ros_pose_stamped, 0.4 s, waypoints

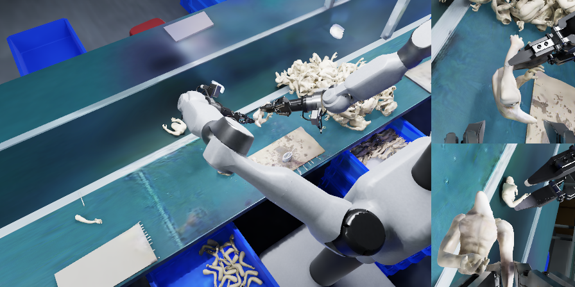R 593 -13 144, 66 64 -40, 22 34 91, 12. L 575 70 148, -12 -75 -65, -89 -21 41, 59. Camera -40 591 1137, 49 -29 -82, -53 -85 -2
right_pose: {position: {x: 0.5932, y: -0.0133, z: 0.1444}, orientation: {x: 0.291, y: 0.784, z: 0.493, w: 0.238}}
right_gripper: {position: 0.0122}
left_pose: {position: {x: 0.5749, y: 0.0697, z: 0.1478}, orientation: {x: 0.760, y: -0.497, z: 0.172, w: 0.383}}
left_gripper: {position: 0.0594}

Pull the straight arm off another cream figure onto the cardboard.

right_pose: {position: {x: 0.5933, y: -0.0134, z: 0.1444}, orientation: {x: 0.291, y: 0.784, z: 0.493, w: 0.238}}
right_gripper: {position: 0.0000}
left_pose: {position: {x: 0.5804, y: 0.0225, z: 0.1283}, orientation: {x: 0.823, y: -0.445, z: 0.150, w: 0.320}}
left_gripper: {position: 0.0601}
